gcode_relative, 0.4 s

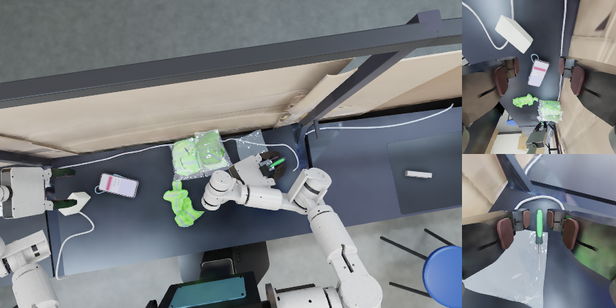R 437 -339 27, 23 -67 -70, -95 -30 -3, 47. L 466 493 184, -1 -21 -98, 99 -12 2, 102. Camera 398 -116 1446, 7 -2 -100, -17 -99 0

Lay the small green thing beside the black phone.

T1 G91 G1 X-1.6 Y-0.5 Z-7.5 A0.0 B0.5 C0.0 S40.4
T2 G91 G1 X0.0 Y0.0 Z0.0 A0.0 B0.0 C0.0 S101.4
